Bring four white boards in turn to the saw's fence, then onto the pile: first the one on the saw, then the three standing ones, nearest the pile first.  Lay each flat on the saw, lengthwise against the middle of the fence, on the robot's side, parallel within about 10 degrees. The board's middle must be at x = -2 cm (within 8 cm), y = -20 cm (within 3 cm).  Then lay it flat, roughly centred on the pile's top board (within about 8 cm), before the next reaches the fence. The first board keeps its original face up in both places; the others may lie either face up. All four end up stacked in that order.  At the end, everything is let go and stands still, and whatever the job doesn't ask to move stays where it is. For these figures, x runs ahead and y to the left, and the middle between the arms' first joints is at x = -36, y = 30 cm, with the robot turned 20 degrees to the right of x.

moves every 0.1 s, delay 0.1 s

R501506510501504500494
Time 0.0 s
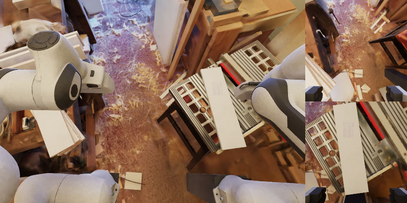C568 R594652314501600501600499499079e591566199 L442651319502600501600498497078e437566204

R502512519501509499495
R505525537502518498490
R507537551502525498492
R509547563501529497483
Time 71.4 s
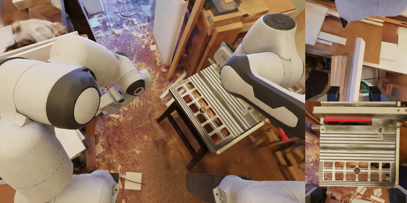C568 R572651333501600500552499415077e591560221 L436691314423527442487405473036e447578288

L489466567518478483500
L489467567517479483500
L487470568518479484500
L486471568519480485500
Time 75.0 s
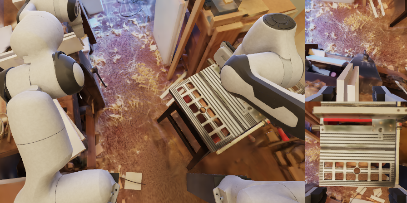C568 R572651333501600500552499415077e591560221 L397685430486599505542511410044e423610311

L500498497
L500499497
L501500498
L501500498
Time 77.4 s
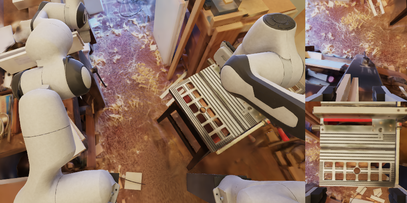C568 R572651333501600500552499415077e591560221 L401699432485599504539509408044e425620314

L486514505503497501500
L480509501503497501500
L476507498502498500500
L475506495
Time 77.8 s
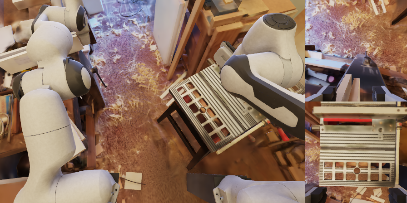C568 R572651333501600500552499415077e591560221 L398702432485599505540511409044e423622315

L475505492
L477503491
L477502488
L476501486
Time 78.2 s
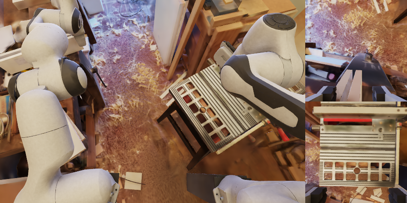C568 R572651333501600500552499415077e591560221 L392703431484599506541512410044e421621314

L475501484
L475501484
L475501484
L476502485
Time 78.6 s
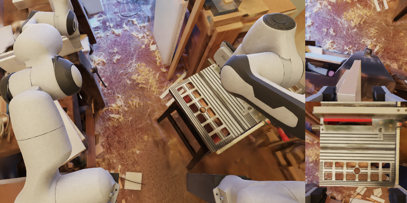C568 R572651333501600500552499415077e591560221 L386703427485599506541512410044e418618312

L478504486
L484508490498500499500
L490513494497500499500
L495514497496500498500
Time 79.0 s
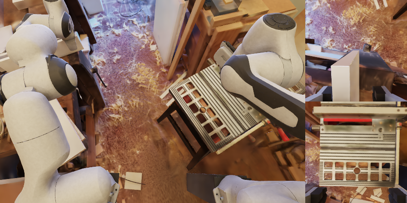C568 R572651333501600500552499415077e591560221 L382703424485599505541511409044e416616311

L497516499496500498500
L497514501497500498500
L496512504
L496509505
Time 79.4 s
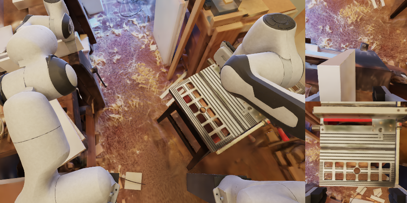C568 R572651333501600500552499415077e591560221 L382705422485599502541508409044e416616311

L496507506
L496506506
L496506506
L496505507
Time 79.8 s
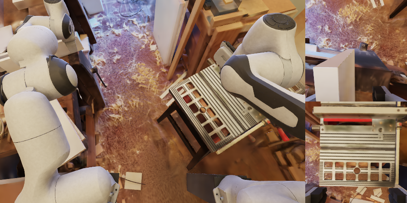C568 R572651333501600500552499415077e591560221 L382706422486599501541507409044e416617311

L496502508
L496498507
L497499506
L498499505
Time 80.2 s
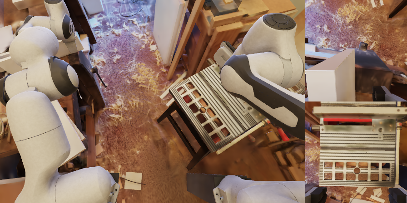C568 R572651333501600500552499415077e591560221 L381708423486599500541506409044e416619312

L498499504
L499499502
hold
hold
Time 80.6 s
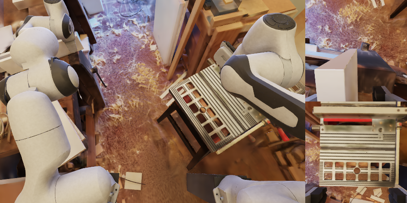C568 R572651333501600500552499415077e591560221 L381707424486599501541507409044e415620312

hold
hold
hold
hold
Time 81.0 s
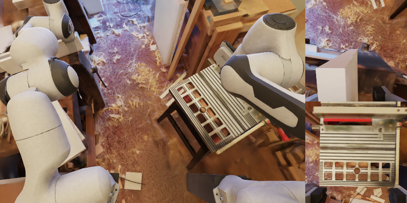C568 R572651333501600500552499415077e591560221 L381708424487599501541507409044e415621312

L501499500500500500460
L501499500500500500460
L501499500500500500470
L501500499500500501485
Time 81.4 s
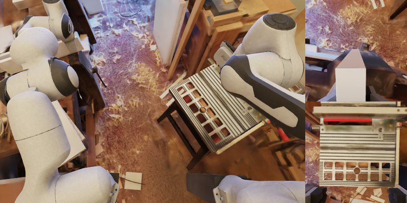C568 R572651333501600500552499415077e591560221 L381707424487599501541507409015e415621312

L501499500500500501485
L501499500500500501485
L501498499499500502490
L501497498
L502492496498499505490
L502487495497499507490
L503480493496499510490
L503473491495499513490
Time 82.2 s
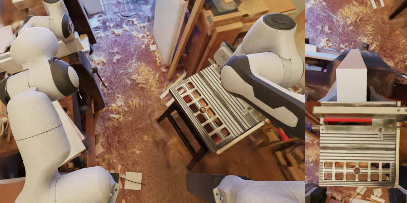C568 R572651333501600500552499415077e591560221 L381707424486599501541506409015e416620312

L502464489495498514490
L501455487495498515490
L499444484496498514490
L498436481496498513490
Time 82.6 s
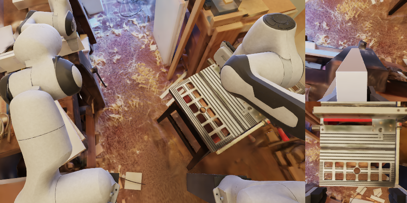C568 R572651333501600500552499415077e591560221 L384703423481598497541505409015e419617312

L498430478497498511490
L499426476498498510490
L499426474498499510490
L500427473498499509490
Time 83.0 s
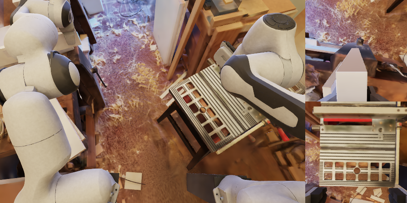C568 R572651333501600500552499415077e591560221 L385688420477597495541505409015e421607309

L500436475498499509490
L500445477499499508490
L499462482499499508490
L497475486499499508490
